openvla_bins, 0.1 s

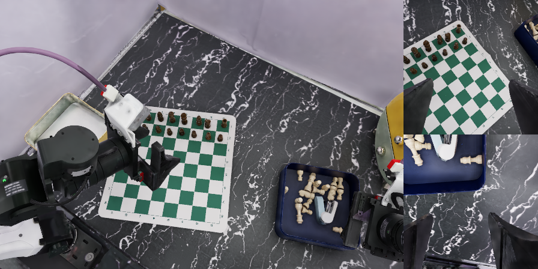R 325 204 574, 9 9 99, 97 23 -11, 69. L -84 20 566, 69 -40 60, 70 56 -44, 93. Camera 768, -1 -40 -92

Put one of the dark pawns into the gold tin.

128 128 128 128 128 128 192 126 124 133 122 124 123 252
